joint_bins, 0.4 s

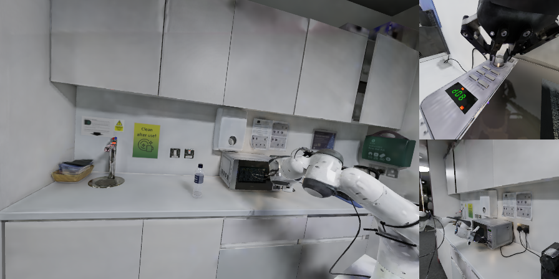R joints 56 60 -68 -107 147 179 54, 689 -187 87, 70 -55 -46, 20 76 -61, 29. Camera -122 973 498, 86 -50 -10, -49 -86 12

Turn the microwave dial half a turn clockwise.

119 97 134 114 125 101 149 0
